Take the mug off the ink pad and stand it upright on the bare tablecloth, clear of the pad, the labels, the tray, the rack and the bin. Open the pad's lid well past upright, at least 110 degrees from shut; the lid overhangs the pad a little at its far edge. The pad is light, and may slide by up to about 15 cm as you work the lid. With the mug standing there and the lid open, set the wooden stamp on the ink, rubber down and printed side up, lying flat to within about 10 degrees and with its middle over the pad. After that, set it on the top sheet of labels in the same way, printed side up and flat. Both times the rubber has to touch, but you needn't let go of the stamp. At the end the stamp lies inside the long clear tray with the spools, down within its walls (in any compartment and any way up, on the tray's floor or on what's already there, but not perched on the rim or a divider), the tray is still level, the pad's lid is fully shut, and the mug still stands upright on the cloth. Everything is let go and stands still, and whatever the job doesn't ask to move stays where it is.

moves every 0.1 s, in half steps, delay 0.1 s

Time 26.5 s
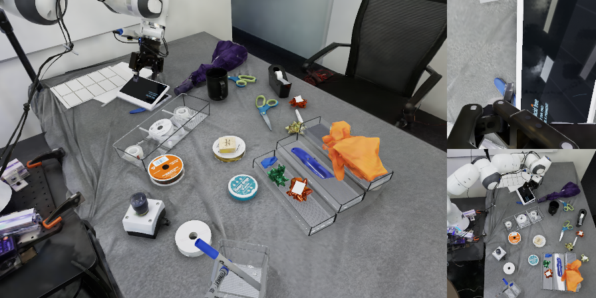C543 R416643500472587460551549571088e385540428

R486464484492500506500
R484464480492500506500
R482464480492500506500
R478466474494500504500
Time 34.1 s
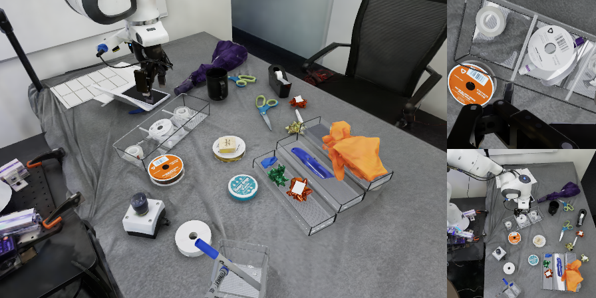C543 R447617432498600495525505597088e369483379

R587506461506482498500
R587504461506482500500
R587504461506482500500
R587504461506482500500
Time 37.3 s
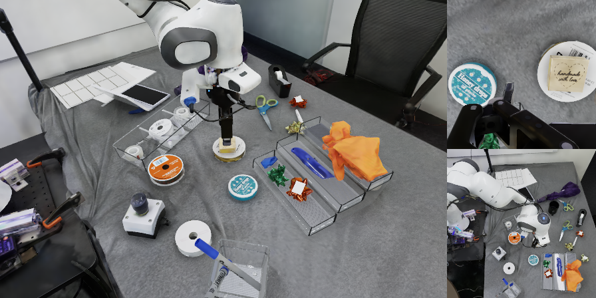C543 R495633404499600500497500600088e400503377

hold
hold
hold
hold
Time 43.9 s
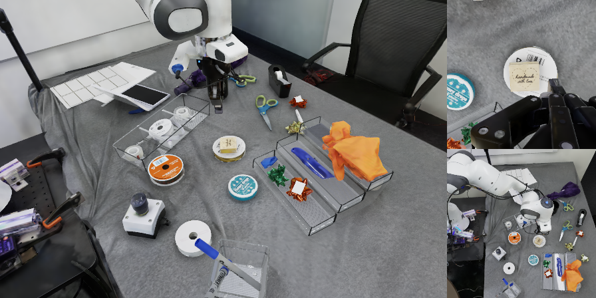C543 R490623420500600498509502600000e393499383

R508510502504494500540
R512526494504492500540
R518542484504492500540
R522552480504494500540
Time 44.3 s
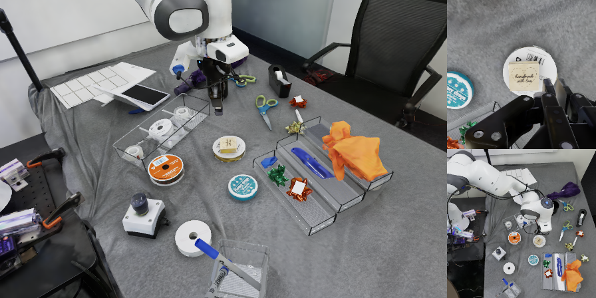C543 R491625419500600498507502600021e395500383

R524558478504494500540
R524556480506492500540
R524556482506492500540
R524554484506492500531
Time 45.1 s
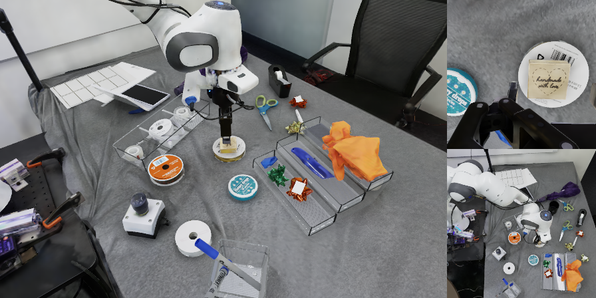C543 R495639411500600498501502600081e402507382

R510530508506498498500
R508528508506498500500
R508526508506500500500
R508524506506500500500
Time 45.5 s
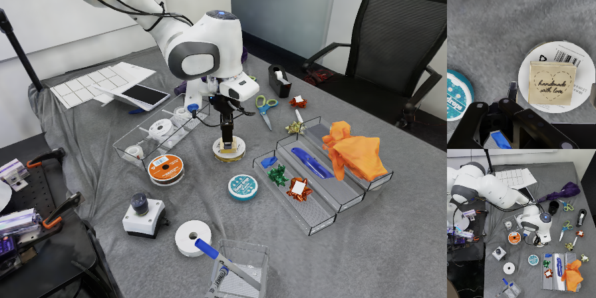C543 R496644411500600498500502600081e404510382

R508524506506500498500
R508522508506500498500
R506520508506500500500
R506516508506500500500
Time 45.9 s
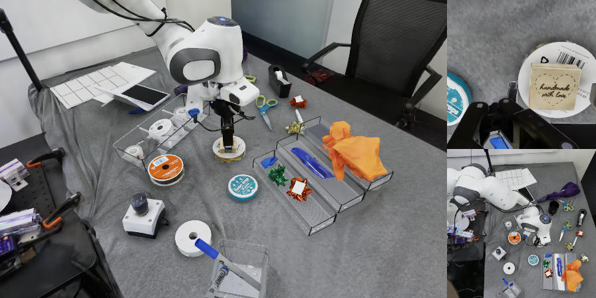C543 R496647411500600498500502600081e405511383

R506512508506500500500
R506508508506500498500
R506506508506500498500
R506504506506500500460
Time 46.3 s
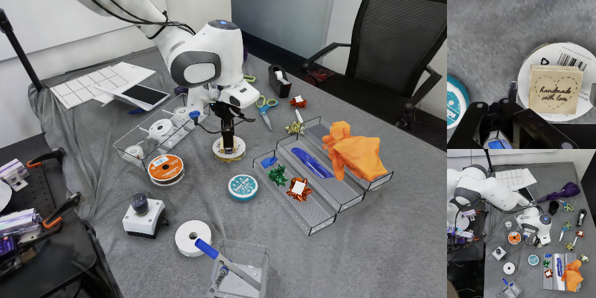C543 R496648411500600498500502600081e406512383

R504504506506500500460
R504502506506500500460
R504502504504500500460
R502502504504500500460
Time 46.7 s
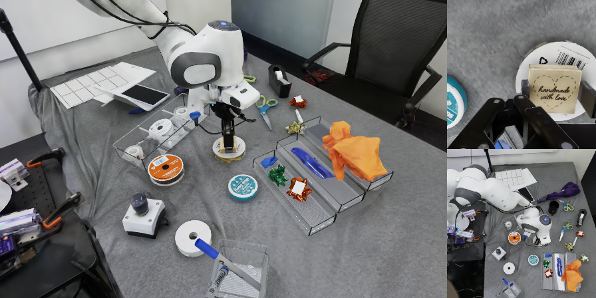C543 R496649412500600500500500600055e406513383

R500502502502500500460
R500502502502500500460
R500502502500500500460
hold
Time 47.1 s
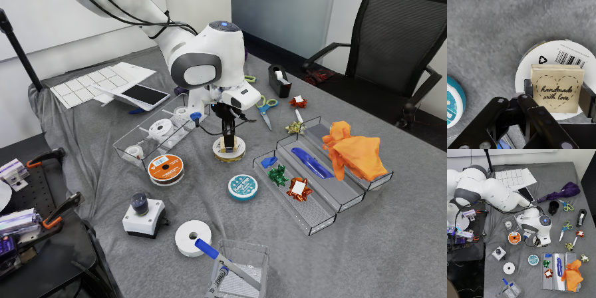C543 R497648412500600501500499600052e406513382

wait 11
R500478502
R500454500
R498426500
R496400494
R486380494
R476370496
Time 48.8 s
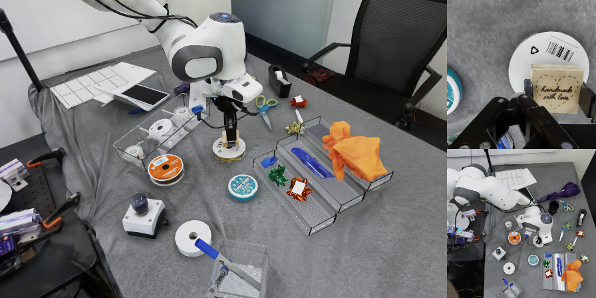C543 R499643414502600502499498600052e405511382

R462376507498506504490
R448386517498510504490
R429410531498514504490
R415430539496516504490
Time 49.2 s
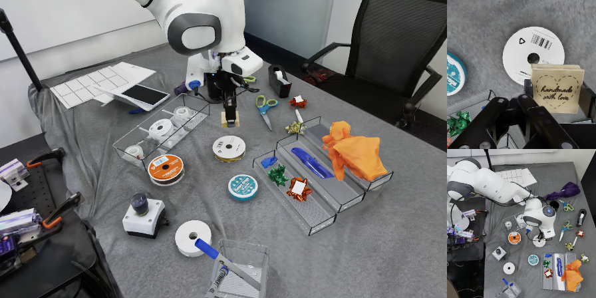C543 R498628418502600503501497600052e399504382

R405450542496518504490
R403464544496520504490
R405474542496520504490
R409478541496520502490
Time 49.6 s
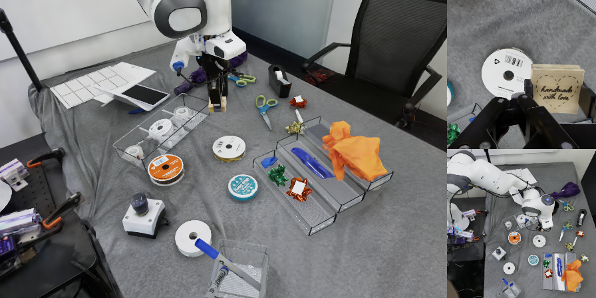C543 R488623430501600502507497600052e393499385

R413478541496520502490
R417478541496520500490
R419478543496520498490
R419478543496520498490
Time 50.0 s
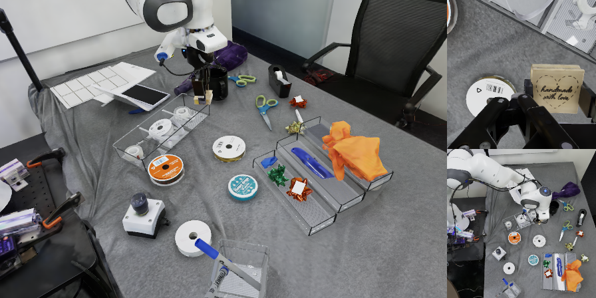C543 R478624441499600502515498599052e389497388

R419480541496520498490
R421480541496520498490
R423480539496518498490
R425478539496518498490
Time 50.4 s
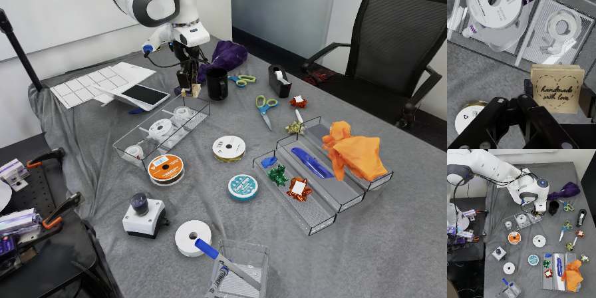C543 R467624452499600502523499597052e385496392

R425478541496518498490
R427478541496520496490
R427480541496520496490
R427480539496520496490
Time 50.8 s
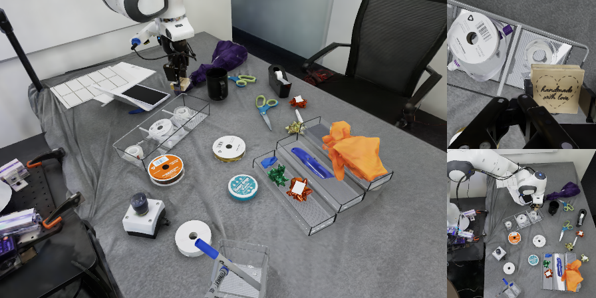C543 R457624463499600501531499595052e382496395

R429480539496520498490
R431480539498518498490
R433482541496518498490
R435482541496518498490
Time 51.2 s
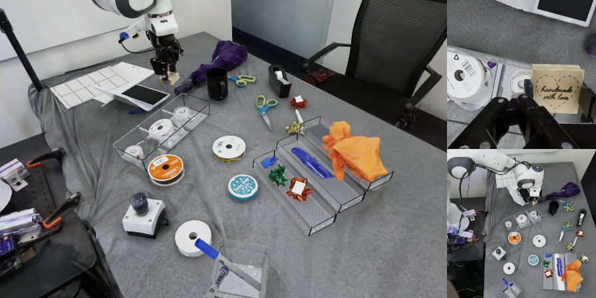C543 R447624474499600501538499592052e379496399

R437484545496520498490
R439484547496520496490
R443488549496520496490
R445492553496518498490
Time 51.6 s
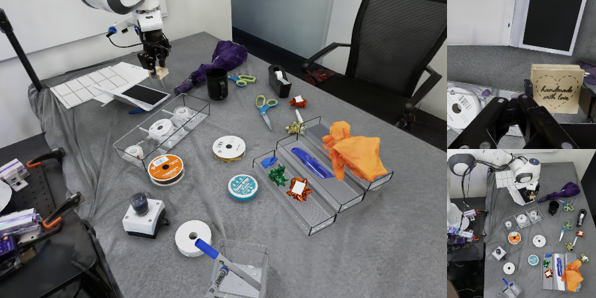C543 R436624484499600501546499589052e375496402

R447502551496518498490
R447510551496516498490
R449524543496514498490
R449534539496514498490
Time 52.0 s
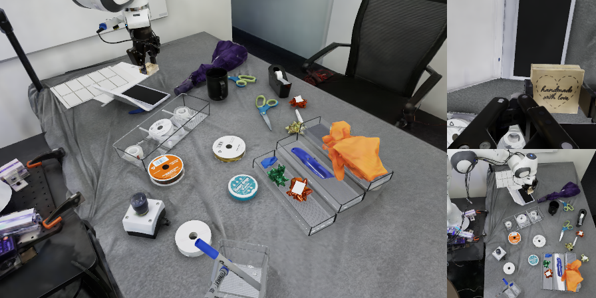C543 R426625493499600501552499586052e372498407

R456548529496510496490
R460560521496508496490
R468570513496506496490
R476570508496504496490
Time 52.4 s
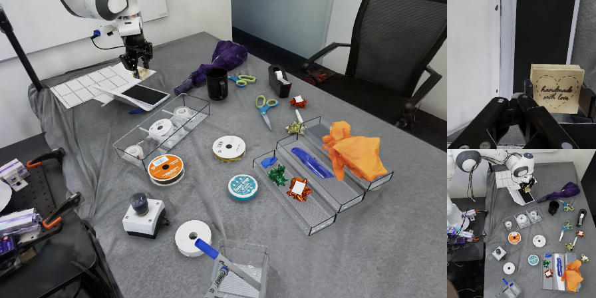C543 R416634499499600501554500584052e371502412

R490550502
R502542498
R510532496
R512528496
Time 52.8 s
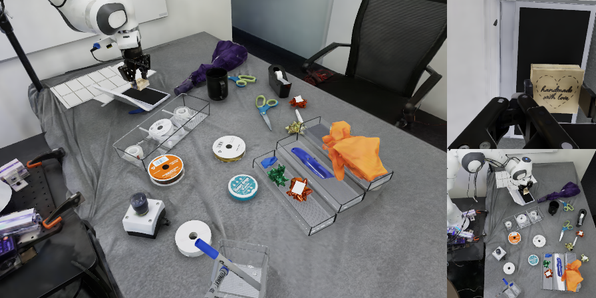C543 R412645501499600500555501584052e372507417

R512524494
R512520494
R512514494
R512510494
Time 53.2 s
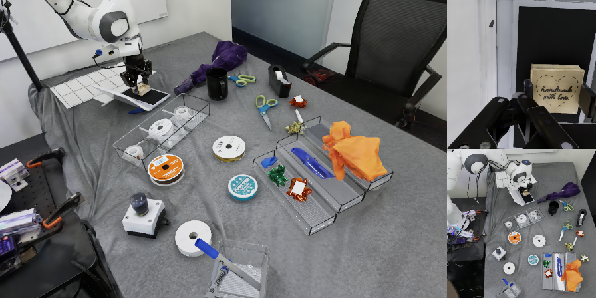C543 R412651501499600500555501584052e373510419

R512502494
R512504494
R512510492
R512514492
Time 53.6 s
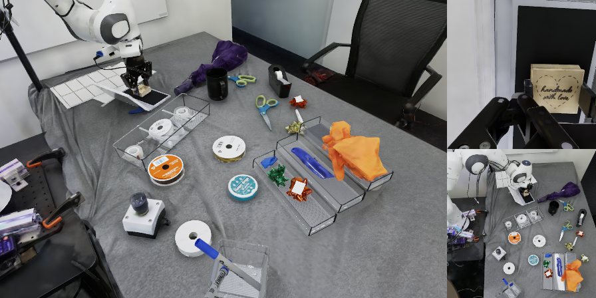C543 R412651501499600500555500584052e373511419

R512516492
R512518492
R512518492
R512518492
R512518492
R512518492
R512518492
R512518492
R512518492
R512518492
R512494492
R512470492
R496450502498506496490
R482430508498508498490
R456432517498512498490
R434442521496516498490
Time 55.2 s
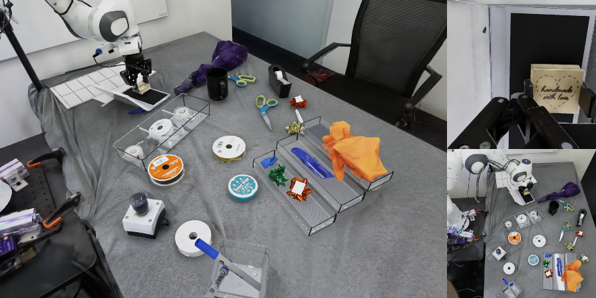C543 R411649504500600502556499583052e372510420

R420458523494518500490
R416470523494518500490
R420476523494518500490
R426476523494520500490
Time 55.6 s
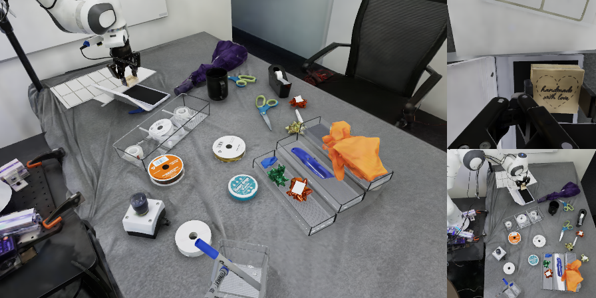C543 R398645511500600502561498579052e366509421

R430478525494520500490
R432480529494520498490
R431484531494520498490
R431486533494520498490
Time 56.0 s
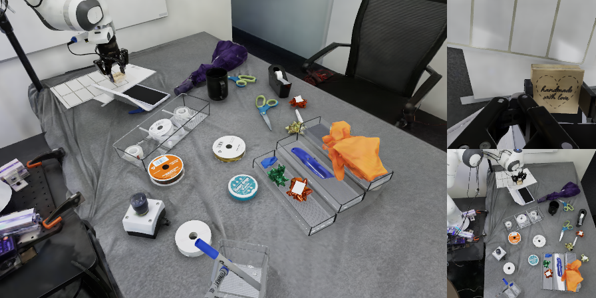C543 R385644517500600502567499575052e361509423

R433492535494520500490
R437494533496520500490
R462494521496516500490
R480510512496514498490
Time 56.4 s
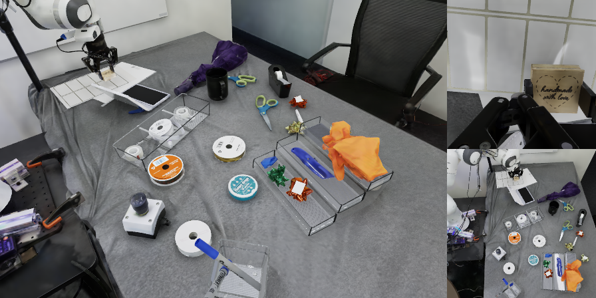C543 R372645523500600502572499570052e355511426

R496520504494512498490
R502526500494510498490
R506522500496508500490
R508518500496506500490
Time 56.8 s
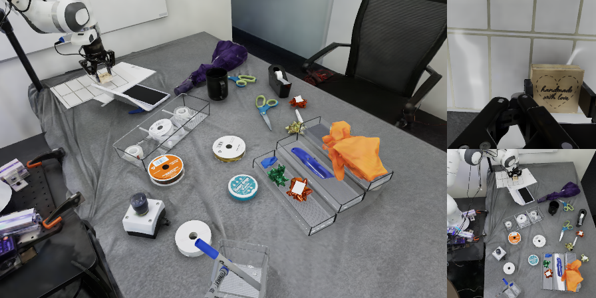C543 R369649525500600500574500567052e354515429

R510512500498506498490
R512508502500506498490
R512500500500506498490
R512502500
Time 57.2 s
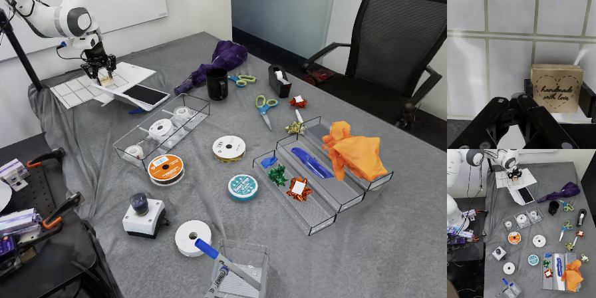C543 R368653525500600499574501567052e354517430

R512508500
R512512500
R512514500
R512516500
R512516500
R512516500
R512516500
R512516500
R512516500
R512516500
R512516500
R512516500
R512492500
R512468500
R510438500
R510410498
R508386492
R508372484496506500490
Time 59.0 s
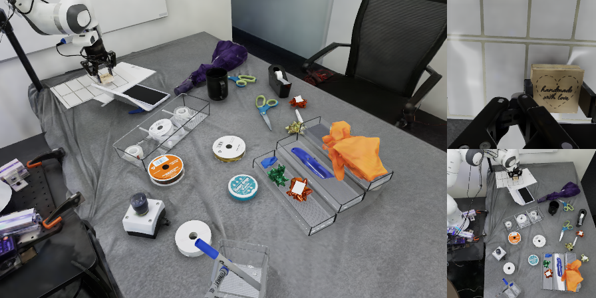C543 R369649527500600501574499567052e353516429

R510368472496502500490
R513370460494500500490
R521384438494492500490
R527394420494484500490
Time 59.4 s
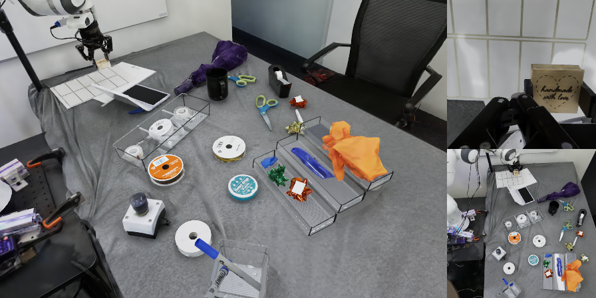C543 R369633529500600502574498567052e353508425

R538416399494474500490
R546430383494468500490
R550448371494462500490
R548462367496460500490
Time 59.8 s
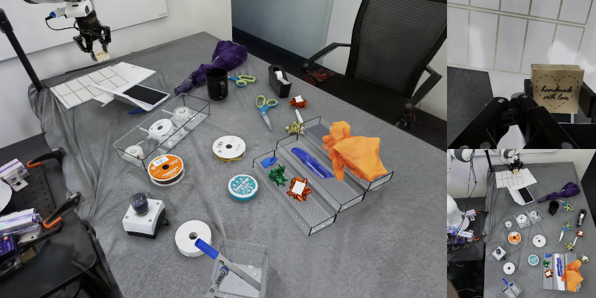C543 R374623521500600501565499576052e354501417

R546470367496456500490
R542474371498456500490
R542476373500454498490
R542476375500454498490
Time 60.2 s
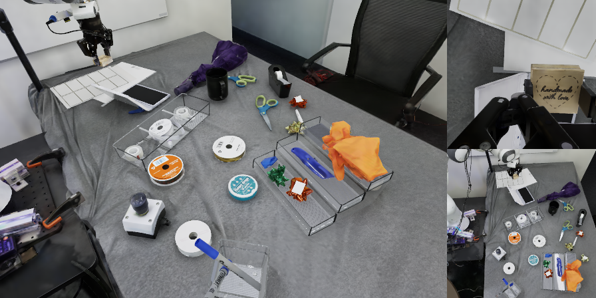C543 R382622507500600499548501588052e356494409

R542474373500452498490
R542474375500452498490
R542474375500450498490
R540476375500450498490
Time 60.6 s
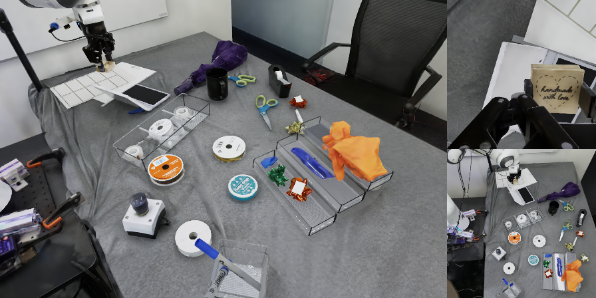C543 R389622494499600499526501597052e357489402

R540476375500450498490
R538478377500450498490
R538478377500450498490
R538478379500450498490
